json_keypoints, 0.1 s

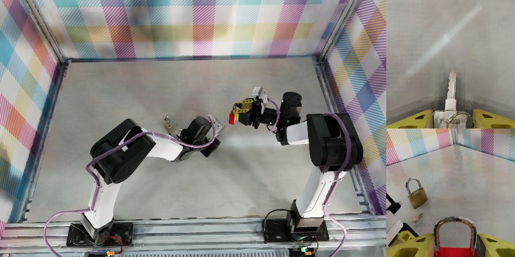R 393 -149 128, 42 90 -14, 88 -44 -16, 29. L 339 -64 13, 51 -53 -68, -73 -68 -2, 26. Camera -174 22 948, 51 -1 -86, -2 -100 0
{"right": {"points": [343.0, -256.5, 144.9, 371.6, -138.1, 131.6, 415.1, -159.8, 123.5]}, "left": {"points": [277.2, -1.2, 94.4, 321.8, -80.0, 12.4, 355.4, -48.5, 13.4]}}

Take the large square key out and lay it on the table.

{"right": {"points": [345.4, -262.0, 134.2, 381.0, -147.2, 126.2, 399.5, -154.7, 125.8]}, "left": {"points": [281.7, -9.1, 93.6, 327.8, -87.9, 13.8, 354.1, -64.5, 13.7]}}
